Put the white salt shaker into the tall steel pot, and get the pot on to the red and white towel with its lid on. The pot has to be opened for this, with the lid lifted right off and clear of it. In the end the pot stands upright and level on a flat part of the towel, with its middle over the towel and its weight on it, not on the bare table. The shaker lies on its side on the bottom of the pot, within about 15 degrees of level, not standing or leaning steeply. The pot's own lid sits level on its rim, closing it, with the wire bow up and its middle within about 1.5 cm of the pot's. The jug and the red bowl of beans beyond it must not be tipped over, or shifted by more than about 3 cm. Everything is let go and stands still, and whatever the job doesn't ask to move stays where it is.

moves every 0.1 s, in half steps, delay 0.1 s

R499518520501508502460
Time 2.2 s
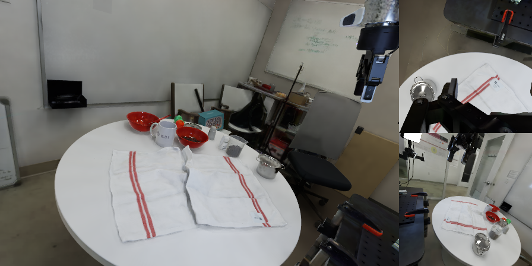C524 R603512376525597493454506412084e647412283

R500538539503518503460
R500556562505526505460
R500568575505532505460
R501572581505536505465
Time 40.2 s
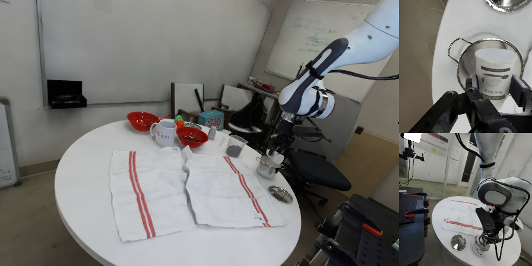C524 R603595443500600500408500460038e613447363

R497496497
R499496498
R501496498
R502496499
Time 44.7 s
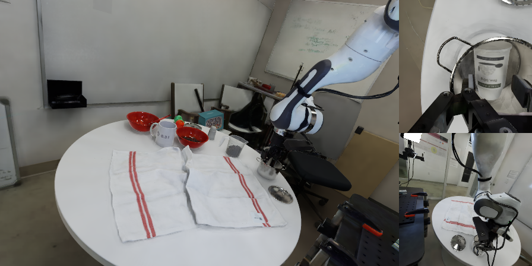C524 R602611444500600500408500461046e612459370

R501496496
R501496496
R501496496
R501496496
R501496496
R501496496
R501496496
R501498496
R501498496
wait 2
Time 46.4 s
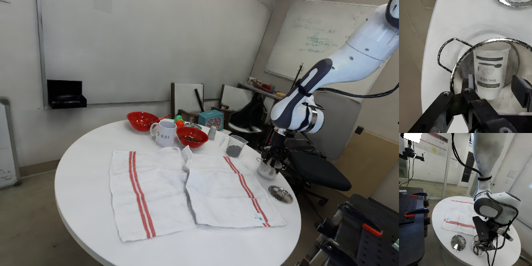C524 R602609444500600501408500461046e612456368

R491388487498492499483
R481410472497484497487
R475442462497480497500
R476478458497478495500
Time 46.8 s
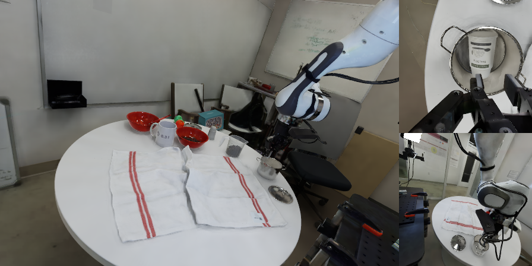C524 R599596443498600501410499456030e612448364

R481500462497480495500
R485506471497482495500
R492504485499486496500
R492502492501488496500
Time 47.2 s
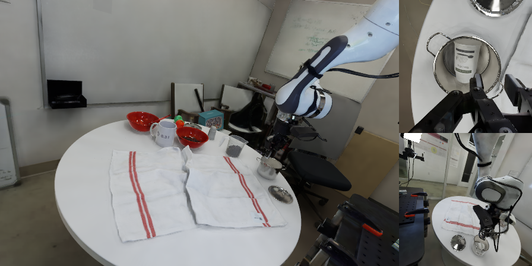C524 R596596438499600499414498449030e611445362

R491500494503488497500
R489500493503486497500
R486500492503486497500
R489500495503490497500
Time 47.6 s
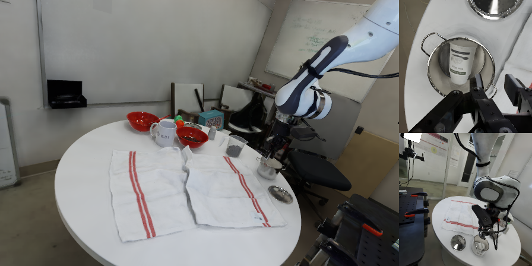C524 R594596436499600499417499444030e611445362

R494498498503492497500
hold
R501498504
R502500507
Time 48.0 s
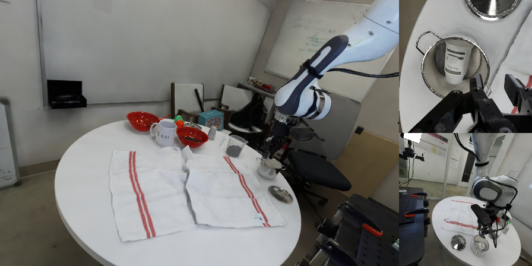C524 R593596435499600499418499442030e610445361

R502500507
R501500504
hold
hold
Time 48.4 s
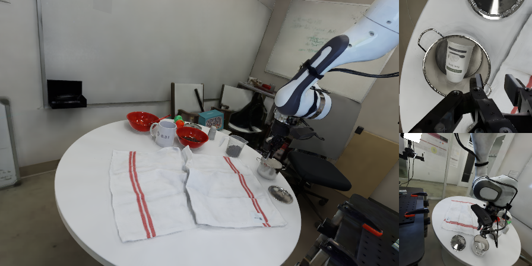C524 R593596436500600500420500441030e610445361

hold
hold
R502518499
R503530497
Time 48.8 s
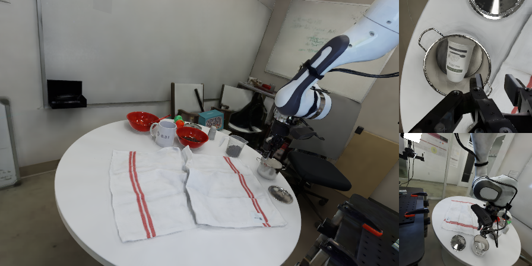C524 R593596436500600500419500441030e610445361

R504540495
R503540497
R500538500
R499534504
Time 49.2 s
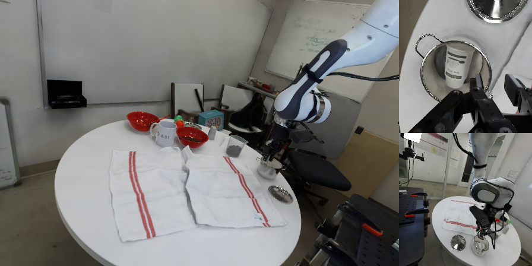C524 R594600434501600500419501441030e610446362

R496532505
R495532509
R495532511
R494532513
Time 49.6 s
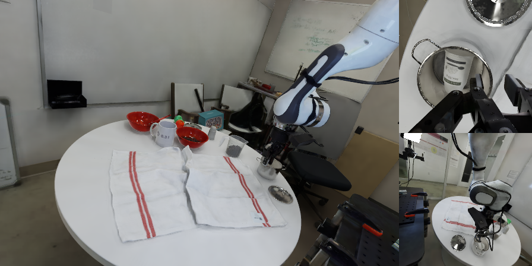C524 R595603433501600500419501441030e610448363

R494528513
R492522514
R492518514
R492514514
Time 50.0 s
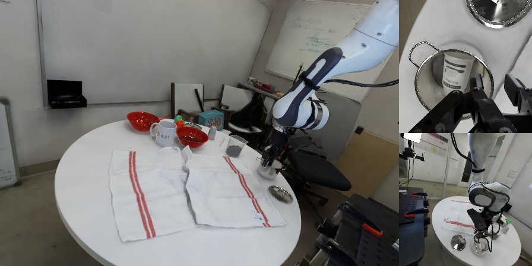C524 R595604433501600500419501441030e609450364

R492514514
R492514512
R493512511499502502470
R496510507499502502470
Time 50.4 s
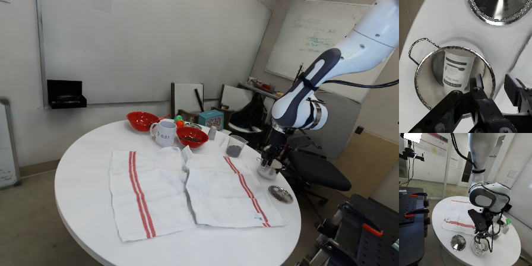C524 R594605434501600500419501441028e609450365

R497506503498502501474
R499502502498502501484
R501498498498500501494
R501498496498500501495
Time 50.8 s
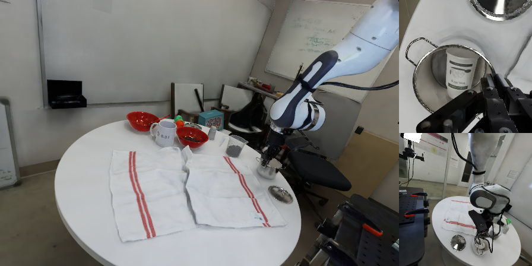C524 R594606435501600501419501442005e609452365

R502498494498500501495
R502498494498500501495
R502498494
R502498494
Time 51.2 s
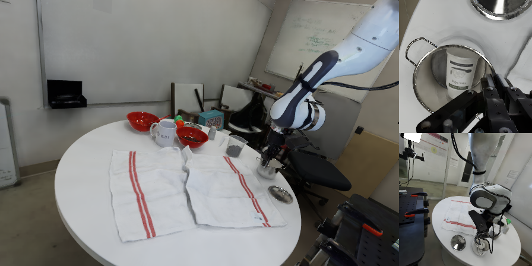C524 R594606436500600500419500442005e610452366

R502498494
R501498496
R501498496
R501498496
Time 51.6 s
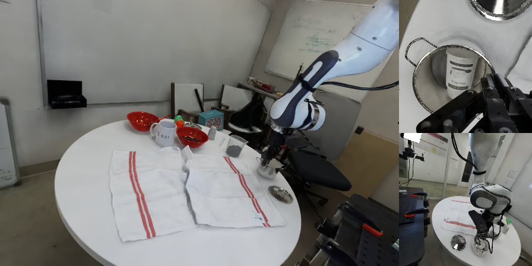C524 R594606435500600500418500442005e610452366

R501498496
R501498496
R501498496
hold
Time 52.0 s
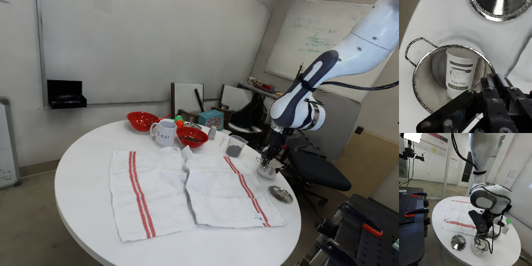C524 R594606435500600500419500442005e610451365

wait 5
R499472498
R499444498
R472422482502506501495
R443406464502510499495
R423426446502514499495
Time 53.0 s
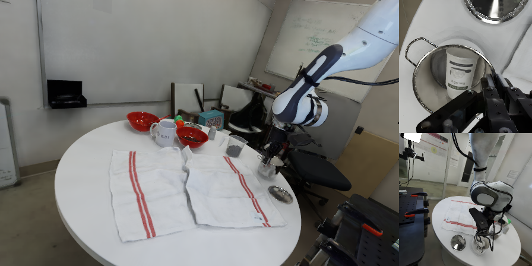C524 R592599433499600498418499443005e609447362

R413450437502516499495
R420474437503518497495
R447488459503516497495
R451494466505516495495
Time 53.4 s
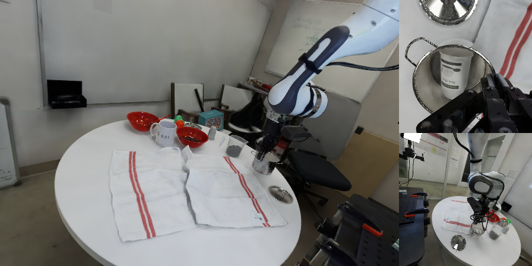C524 R579594423499600497415497447005e605441356

R448494469507516498495
R437492466509518498495
R446490477509514498495
R443490474509516498495
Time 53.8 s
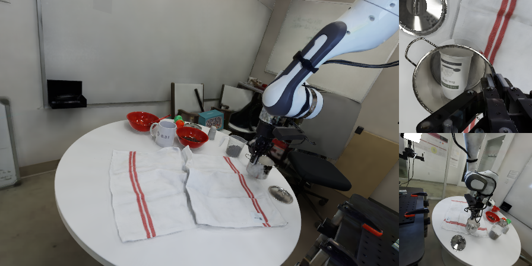C524 R571595415500600495412497452005e600440353

R441490474511516499495
R432492467511518499495
R446492477511516499495
R453508483509514498495
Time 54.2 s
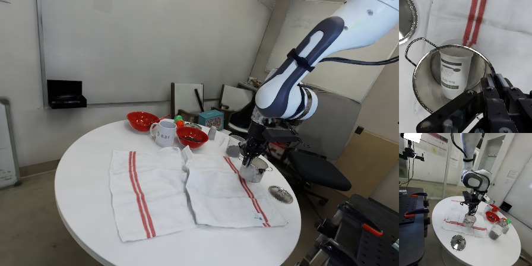C524 R560595407500600496409498458005e594439349

R461520491509512498495
R467530499509512498495
R470536504511510499495
R473534509511510499495
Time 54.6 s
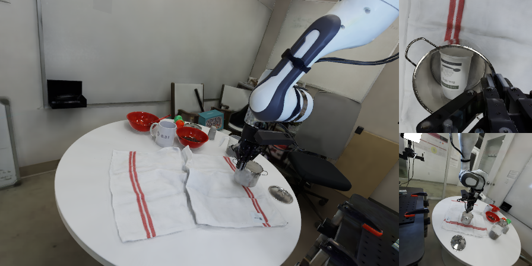C524 R555597402500600496408499462005e591440347

R479534517510508501495
R484532522510506501495
R486530527508504500495
R486528529508504500495
